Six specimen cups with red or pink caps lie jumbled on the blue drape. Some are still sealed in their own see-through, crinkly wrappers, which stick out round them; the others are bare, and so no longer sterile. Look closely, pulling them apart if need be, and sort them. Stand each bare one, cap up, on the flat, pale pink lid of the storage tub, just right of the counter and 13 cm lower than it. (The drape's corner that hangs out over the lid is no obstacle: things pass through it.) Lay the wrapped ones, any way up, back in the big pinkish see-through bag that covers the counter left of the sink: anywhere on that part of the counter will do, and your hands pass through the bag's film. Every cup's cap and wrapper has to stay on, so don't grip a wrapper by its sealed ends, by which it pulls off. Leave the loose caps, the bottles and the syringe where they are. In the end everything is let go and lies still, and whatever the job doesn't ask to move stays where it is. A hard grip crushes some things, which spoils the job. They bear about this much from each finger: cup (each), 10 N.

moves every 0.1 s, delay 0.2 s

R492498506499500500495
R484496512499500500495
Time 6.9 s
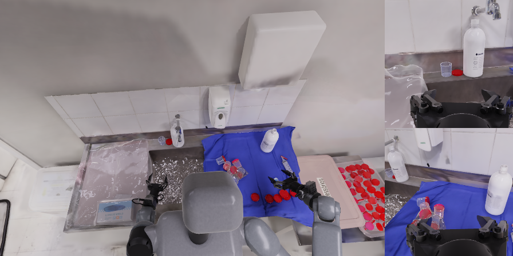C555 R606776365463558572590503544089e613742222 L442813382510529595599500490090e429790223

R472494517497497500494e520480514
R467494519495497501494e527472520
R456498522493496500494
R447497527494496500494
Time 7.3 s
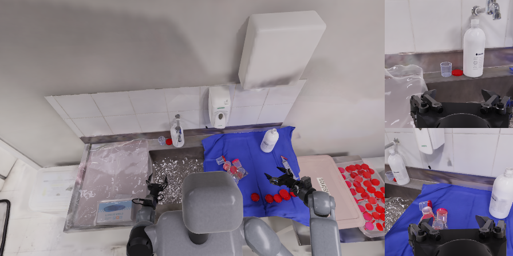C555 R598774370462560570590506544083e618738227 L442813382510529595599500490090e429790223

R442506528497497500494e533464539
R443518527500498499494e529477541
R448541520501498499494
R452558514501498499494
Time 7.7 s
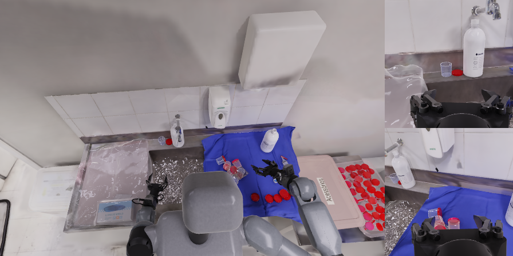C555 R579775382462562569590507544076e630727241 L442813382510529595599500490090e429790223

R460572507500498499494
R463576504499498499494e523490562
R471571502498498498494e520495566
R474563501499498498494
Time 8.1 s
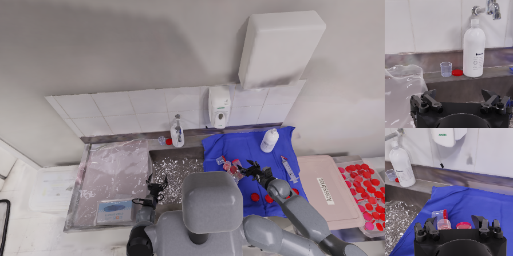C555 R565798389464559572590502543068e637724260 L442813382510529595599500490090e429790223

R480544506500498498495
R483533507498498499500
R490515507
R495507502
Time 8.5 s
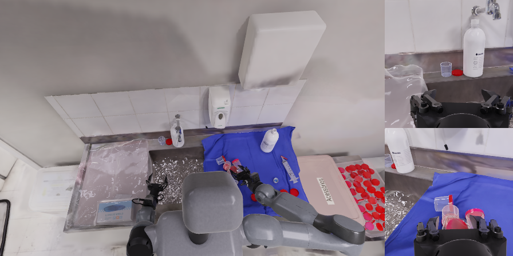C555 R558816392464559572590500544062e641724279 L442813382510529595599500490090e429790223

R499502500
hold
hold
hold
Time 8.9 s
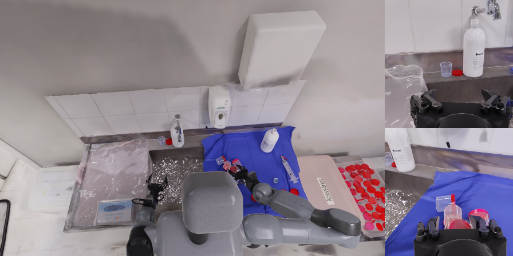C555 R557817393464560571589500545062e642725286 L442813382510529595599500490090e429790223

R497507506498500499500
R493513513496500498500
R489515519496499498500
R486515523497499498500
R488514521499499498495
R488512518500498499495
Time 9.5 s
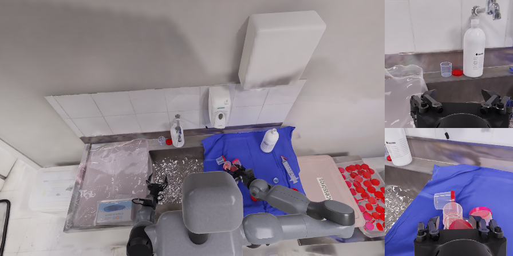C555 R554824398467565568590501544062e641727296 L442813382510529595599500490090e429790223

R492510512500499500494
R495508509500500500494
R497505504500500500494
R498502501500500500494
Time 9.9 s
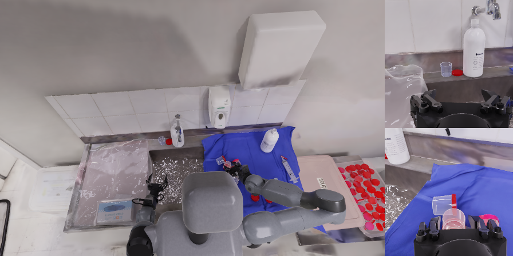C555 R551828404466565568589500545054e639728306 L442813382510529595599500490090e429790223

R500501500500500500494
R500500500500500500494
R500500500500500500494
R499500499500500500494
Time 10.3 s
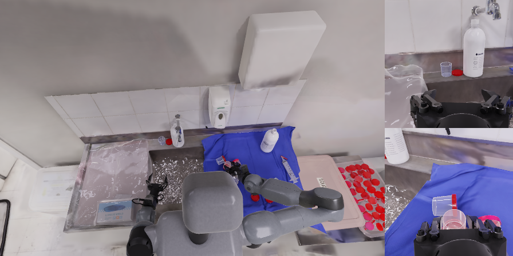C555 R551829404466565568590500545048e639729308 L442813382510529595599500490090e429790223

hold
hold
hold
R496490498
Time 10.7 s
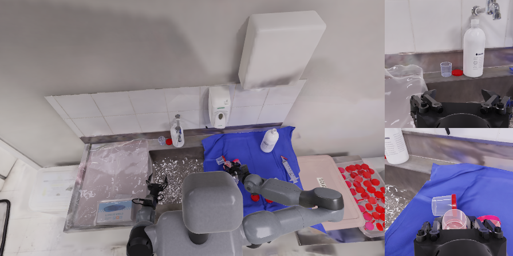C555 R551829404466565568590500545045e639728307 L442813382510529595599500490090e429790223

R493481496500499499500
R490469497503495498500
R491462499506493496500
R499465505509489492500
R505469511512484488500
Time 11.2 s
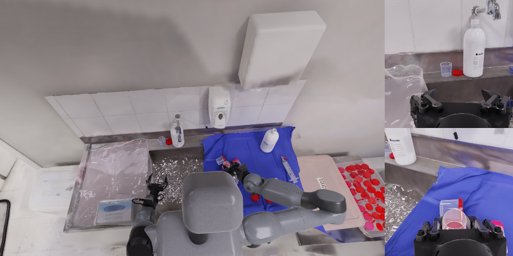C555 R547818401464565567585493553045e640727302 L442813382510529595599500490090e429790223

R521477519513482483500
R531483523513481480500
R539488521510481479500
R541490516507481477500
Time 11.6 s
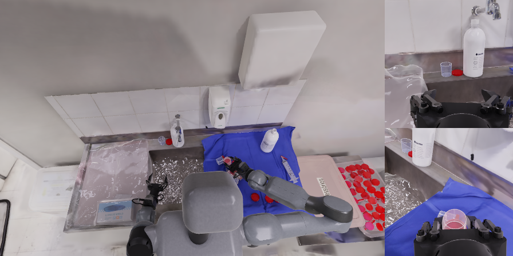C555 R552811407459563566560464572045e641726295 L442813382510529595599500490090e429790223

R542490510504482476500
R540490503500482475500
R538492497498483474500
R537493495498484473500
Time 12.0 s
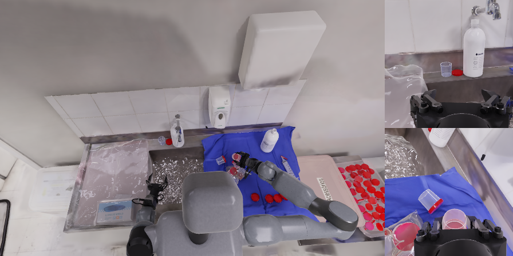C555 R567810407466575556520447583045e641726291 L442813382510529595599500490090e429790223

R533499492497485472500
R531503492497485471500
R525509492498485471500
R522514492499485471500
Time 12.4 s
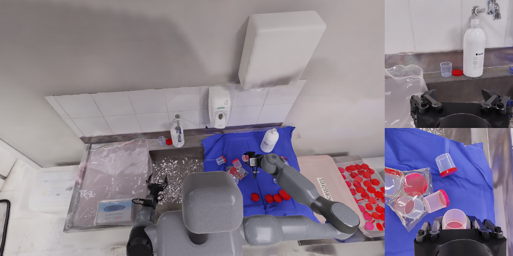C555 R581812404486587548484450585045e641726292 L442813382510529595599500490090e429790223

R519520491499485472500
R517524490499486472500
R514525491500488474500
R509525492500488477500
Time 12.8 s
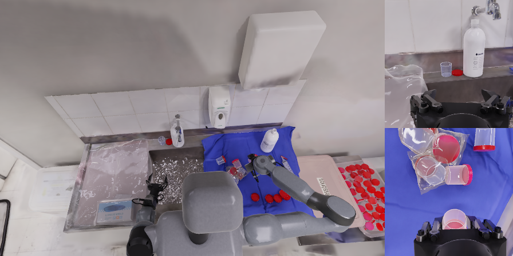C555 R592818402514586549448464578045e640726299 L442813382510529595599500490090e429790223

R507523493499489479500
R505521494498490480500
R502518496499491483500
R501516497499492485500
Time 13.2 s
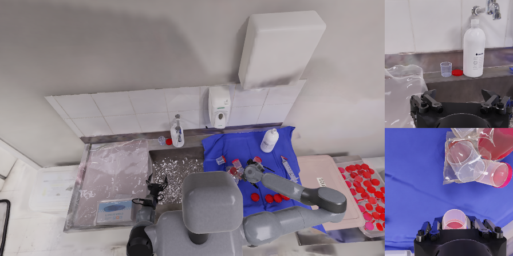C555 R597826400533578554428483568045e638727309 L442813382510529595599500490090e429790223

R501515497498494488500
R500515498499495490500
R500514500500497494500
R499515498499498497500
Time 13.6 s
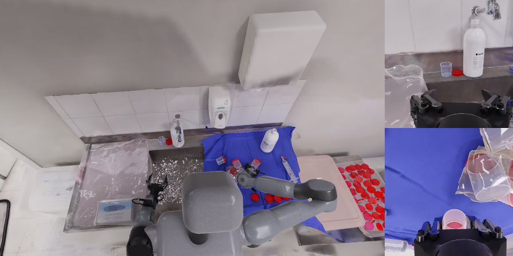C555 R597832400541571557420498560045e635729319 L442813382510529595599500490090e429790223

R500507500
R500503501e500505499
Re501505498
hold
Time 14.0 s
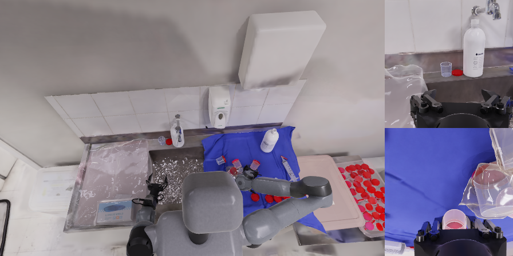C555 R597835399542570558419499559045e633731322 L442813382510529595599500490090e429790223

R503499500
R503498501
R502498501
hold
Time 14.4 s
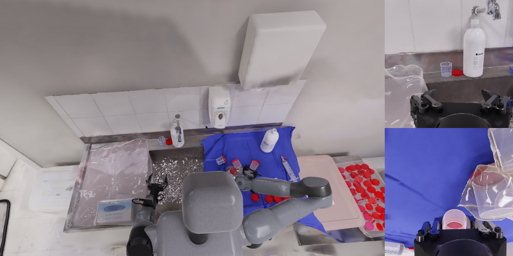C555 R597835399542570557419500559045e633731321 L442813382510529595599500490090e429790223

hold
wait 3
R500500500500500500524
R500500499500500500524
R500500499500500500518
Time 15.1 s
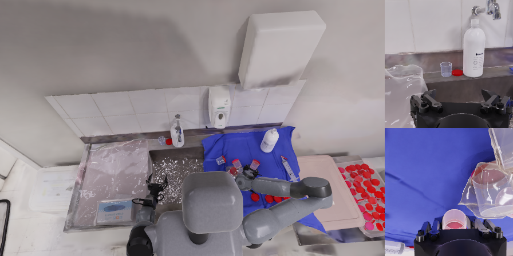C555 R597835400542570558420499559050e633731321 L442813382510529595599500490090e429790223

R500500500500500500505
hold
hold
hold
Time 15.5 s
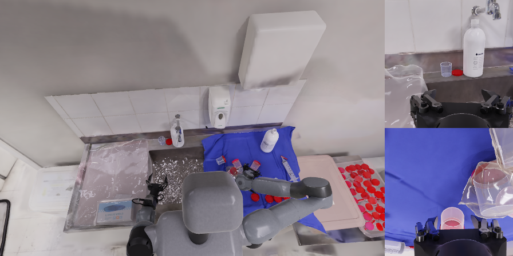C555 R597835400542570558420500559067e634731320 L442813382510529595599500490090e429790223

R500501501495500504500
R501501502490499508500
R506496509487500512500
R509495510484501515500
R511492514484502516500
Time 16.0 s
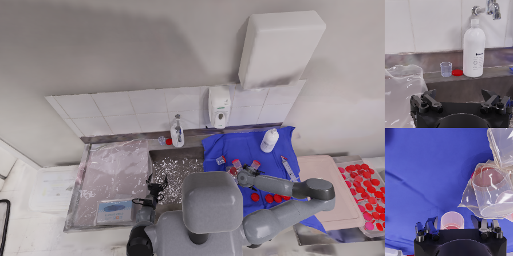C555 R596837398531585543418501557067e635729317 L442813382510529595599500490090e429790223

R511492515483502517500
R511494515482501517500
R511494516482501517500
R508496515483501516495
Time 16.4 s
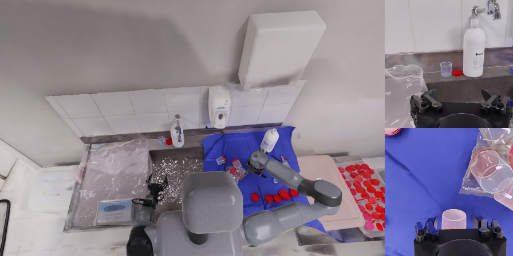C555 R599836400508599515418497558067e635726317 L442813382510529595599500490090e429790223

R508496515484501514495
R506498512487501511494
R505499511491501507494
R502501505495500503494
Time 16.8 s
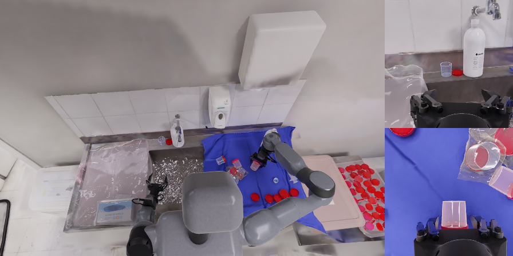C555 R601835404488599493419495559062e632726325 L442813382510529595599500490090e429790223

R501502503499500500494
R499502500500500500494
R499501499500500500494
R499501499500500500494
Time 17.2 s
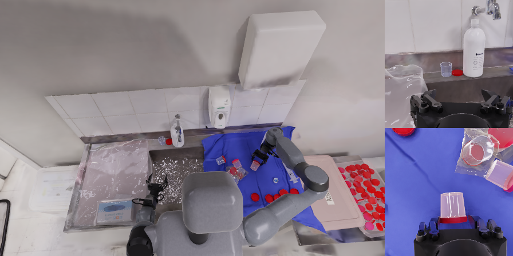C555 R601835405487599491420495559055e629726329 L442813382510529595599500490090e429790223

hold
hold
hold
R500491500
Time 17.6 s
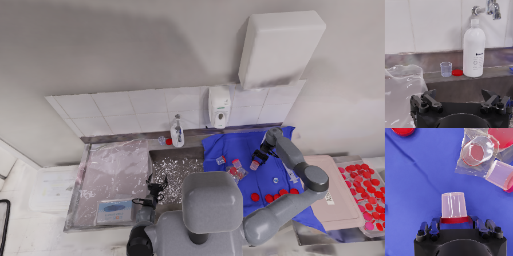C555 R601835405487599491420495559052e630726329 L442813382510529595599500490090e429790223

R500481500
R503470500504500497500
R505465500507501495500
R514464493512502493500
R524467487515502490500
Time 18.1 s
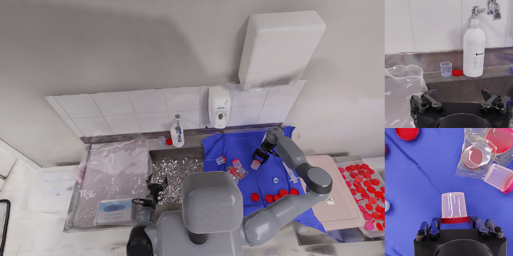C555 R602826404491599494420497559052e633724322 L442813382510529595599500490090e429790223

R539473474517503488500
R548477467518503487500
R556483460517504488500
R558487458516504489500
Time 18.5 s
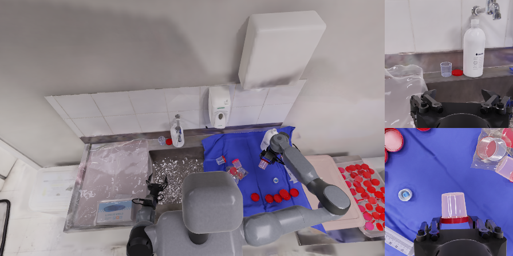C555 R620815395512597521420497560052e639726294 L442813382510529595599500490090e429790223

R560492457515504490500
R560495457513504490500
R562500456512505490500e477515423
R561503456511504490500e473510431
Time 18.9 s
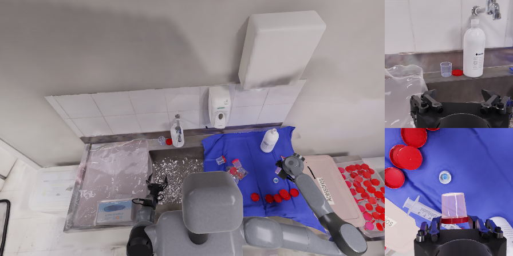C555 R641811384526588539421495561052e638731266 L442813382510529595599500490090e429790223

R561506455510504491500
R562508455509504491500
R564513455509504491500
R564515455509504490500e477494467
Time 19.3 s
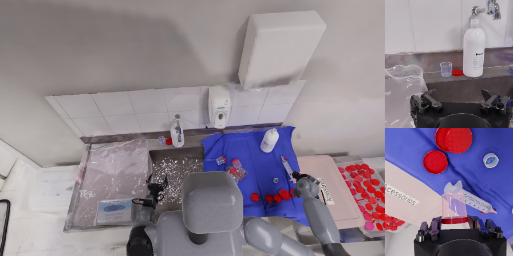C555 R664811371538576553422496562052e630734242 L442813382510529595599500490090e429790223

R564521455509503490500e482494476
R562525455508502490500
R562531455509502490500
R559533459510501490500
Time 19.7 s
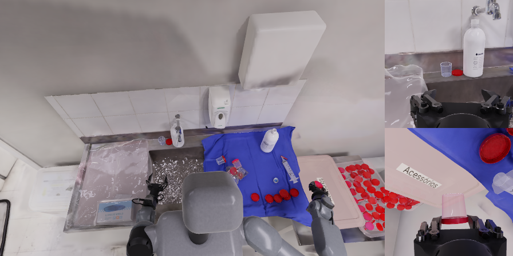C555 R692818356550557565422498562052e622736231 L442813382510529595599500490090e429790223

R554538462509501491500
R550540467509501491500e503535515
R540541475509501491500e503541520
R531541482508501492500
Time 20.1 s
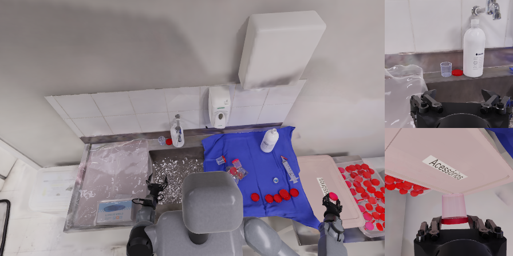C555 R713831343556539573421499562052e621747233 L442813382510529595599500490090e429790223

R520539491507500494500
R515537494506501495500
R509535496504501497500
R505534498503501498500
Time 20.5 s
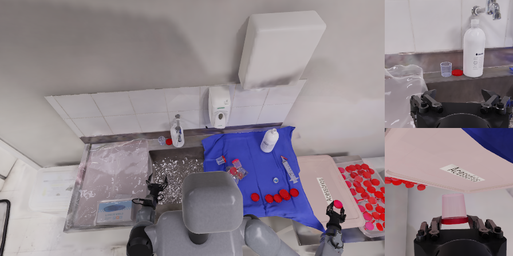C555 R720846340558527577420500560052e619764242 L442813382510529595599500490090e429790223

R503528499502501498500e488535522
R502525499e488531520
R503518498502502500500
R504514499
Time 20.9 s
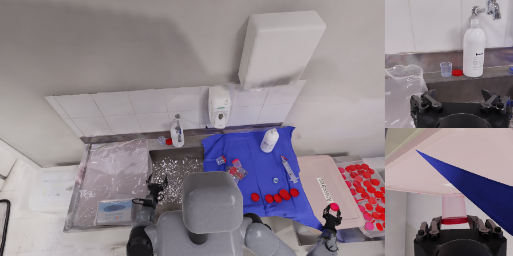C555 R720857340558524578420501560052e616775250 L442813382510529595599500490090e429790223

R502508500
R501503500
hold
R501501498
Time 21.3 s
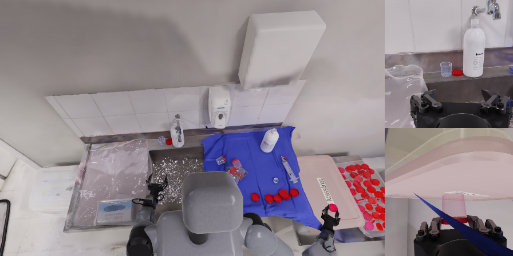C555 R721859340559523577420500560052e615779253 L442813382510529595599500490090e429790223

R501501498
hold
hold
hold
R500500500500500500517
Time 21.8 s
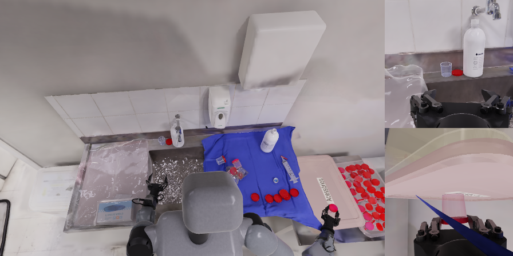C555 R721860339559523577421500561052e615780253 L442813382510529595599500490090e429790223

R500500500500500500517
R500500500500500500513
hold
hold
